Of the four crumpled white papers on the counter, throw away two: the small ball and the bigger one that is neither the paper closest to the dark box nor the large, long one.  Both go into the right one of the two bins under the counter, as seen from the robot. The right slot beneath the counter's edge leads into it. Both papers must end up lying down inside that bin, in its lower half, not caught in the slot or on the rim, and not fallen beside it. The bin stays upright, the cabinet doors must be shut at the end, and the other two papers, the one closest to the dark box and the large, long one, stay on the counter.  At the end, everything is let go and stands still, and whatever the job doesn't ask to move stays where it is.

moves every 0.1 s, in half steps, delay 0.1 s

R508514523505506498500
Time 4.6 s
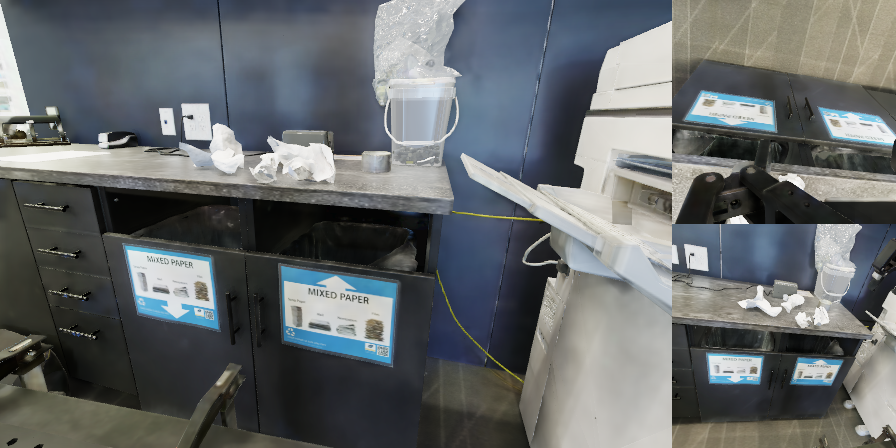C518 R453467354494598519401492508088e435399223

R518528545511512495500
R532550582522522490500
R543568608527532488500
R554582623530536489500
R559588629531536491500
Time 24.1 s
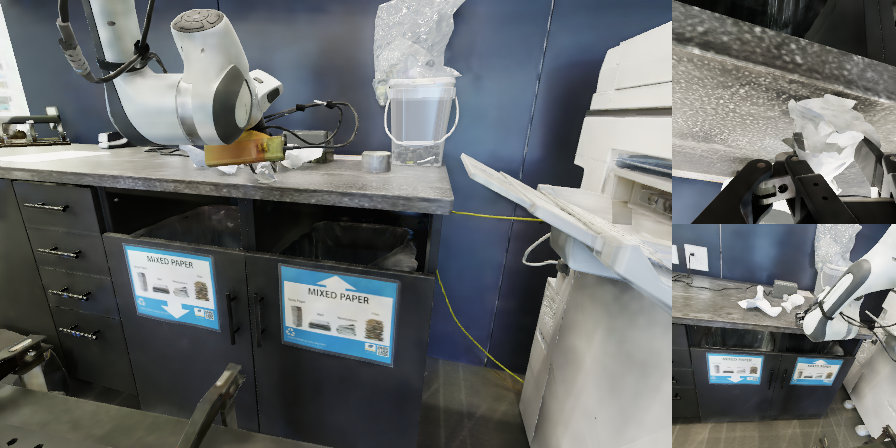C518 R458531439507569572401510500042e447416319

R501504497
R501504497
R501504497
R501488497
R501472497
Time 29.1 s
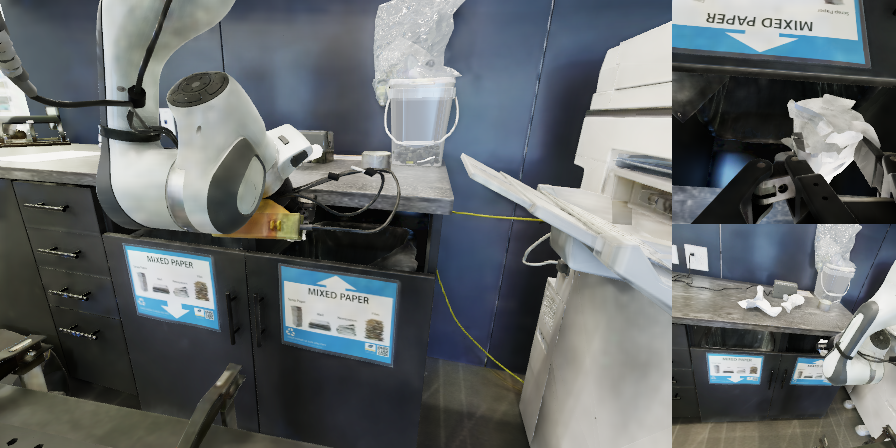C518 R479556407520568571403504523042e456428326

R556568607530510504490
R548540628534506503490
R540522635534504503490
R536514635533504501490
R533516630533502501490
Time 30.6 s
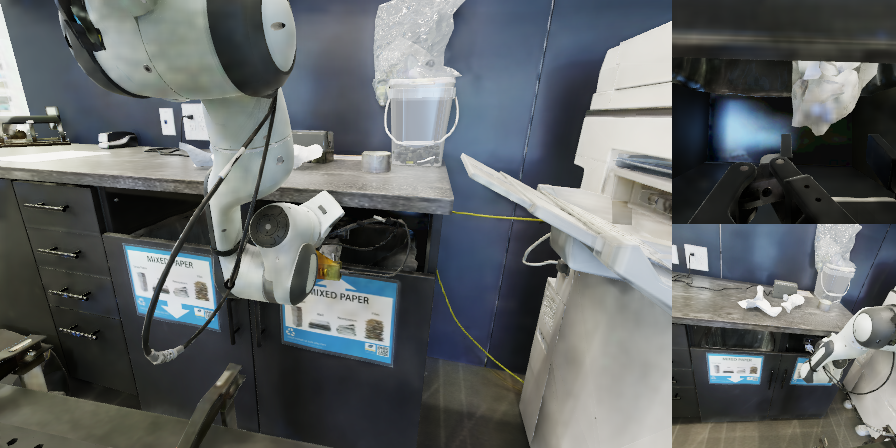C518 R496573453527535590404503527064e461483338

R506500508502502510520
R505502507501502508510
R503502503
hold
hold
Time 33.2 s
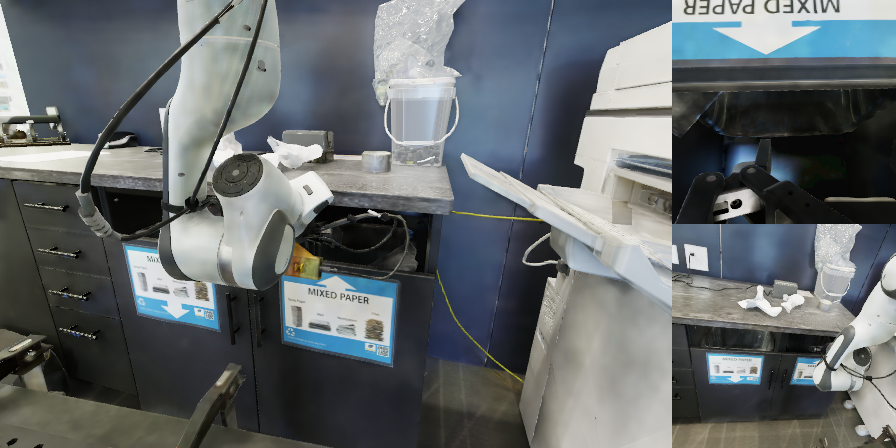C518 R487568420522559578404498529088e462449335

R480460410486500502500
R489468441491500500500
R495476463493500499500
R500480476
R501482482
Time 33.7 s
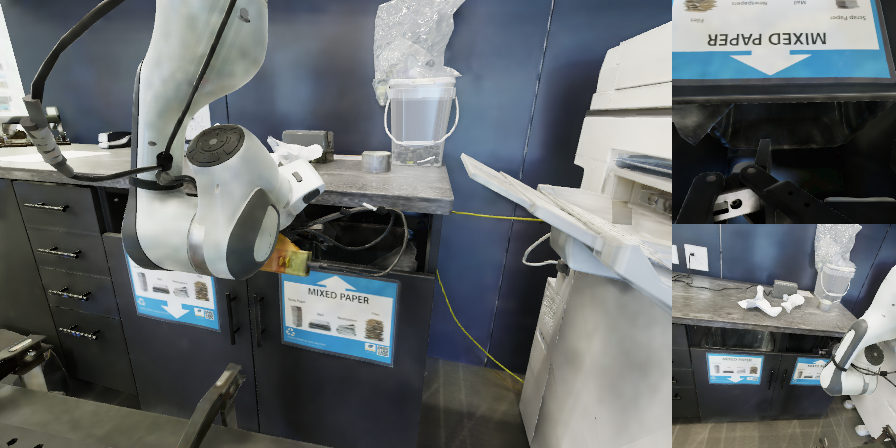C518 R483564409521564574404498529088e461439331

R502484484
R502486486
R504488489
R506494493
R505498498
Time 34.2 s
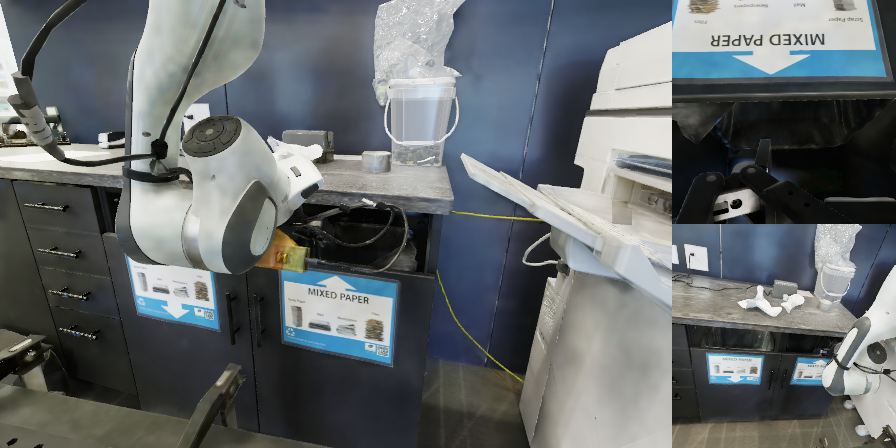C518 R483562407521565573404498529088e461436330

R504502500
R503504501
R501504502
R499504503
R501504502
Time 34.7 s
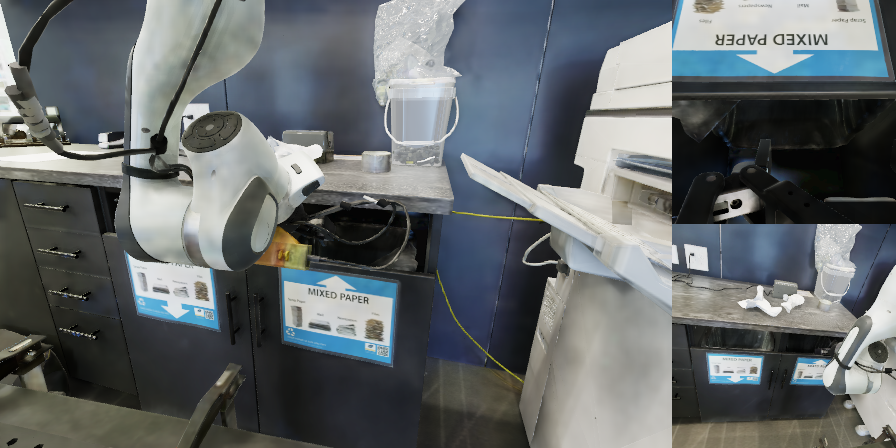C518 R483562407521566572404500529088e461435330

R501504502
R503504501
R503504501
R501504502
R501504502
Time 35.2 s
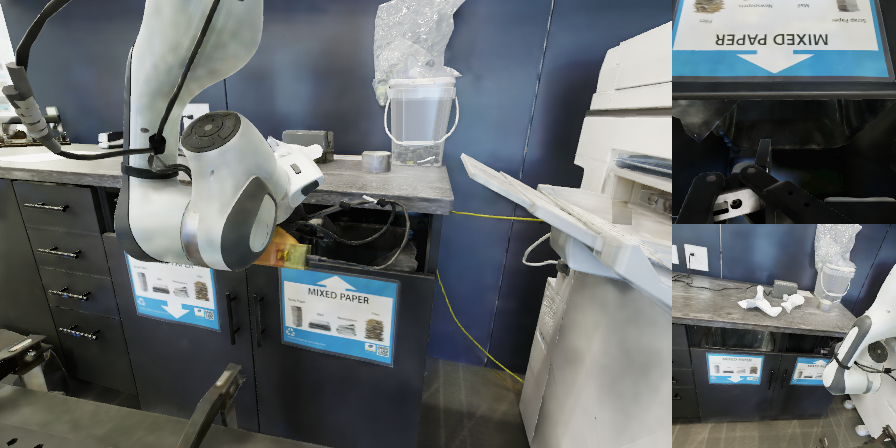C518 R483562407522566572404500529088e460435330

R501504502
R499502503
R500502504
R500500504
R501498506
R502498504
hold
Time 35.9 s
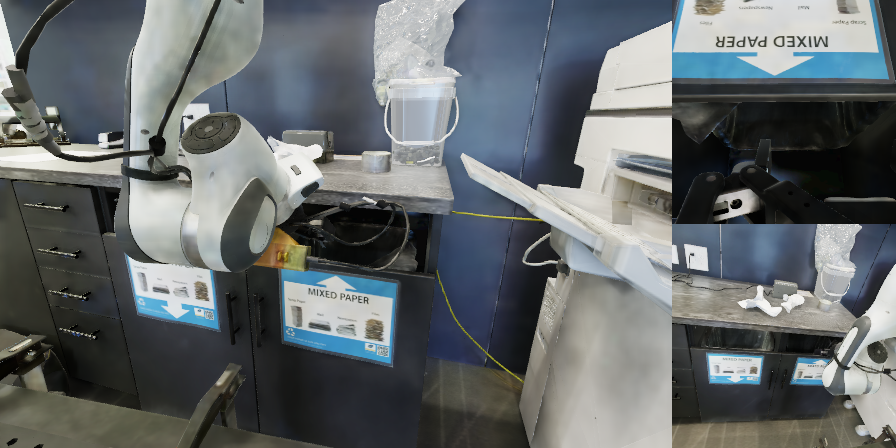C518 R483562407522566572404500529088e460436330

hold
hold
hold
hold
hold
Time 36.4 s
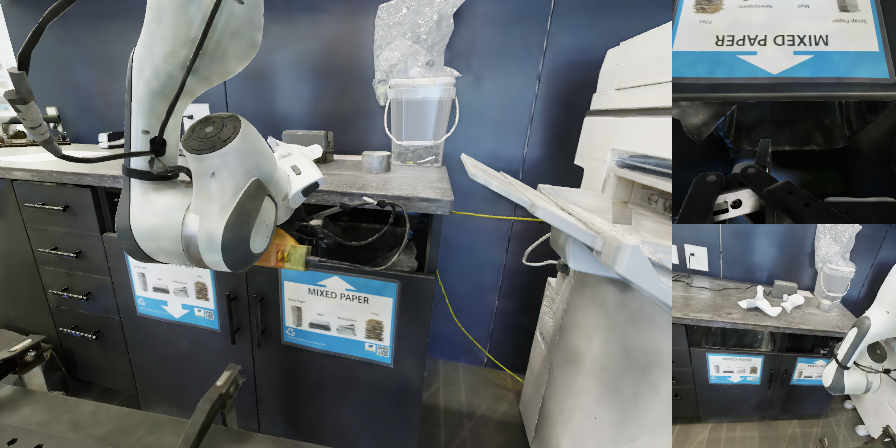C518 R483562407522566572404500529088e460436330

hold
hold
hold
hold
hold
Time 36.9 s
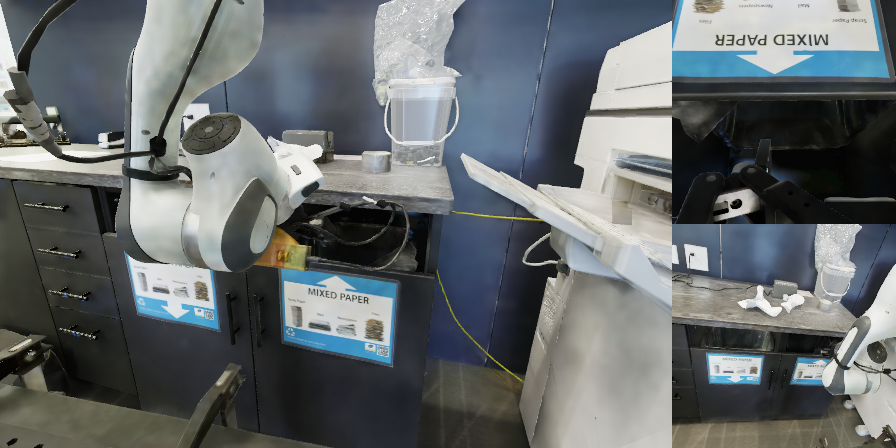C518 R483562407522565572404500529088e460436330

hold
hold
hold
hold
hold
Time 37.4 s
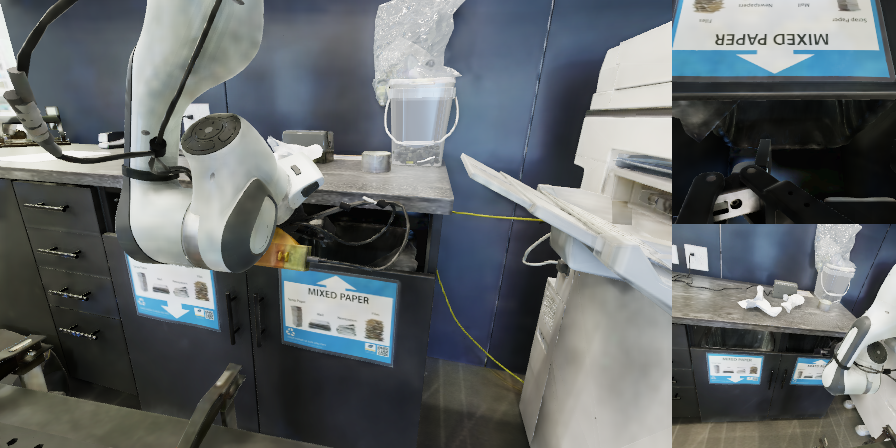C518 R483562407522565573404500529088e460436330

done
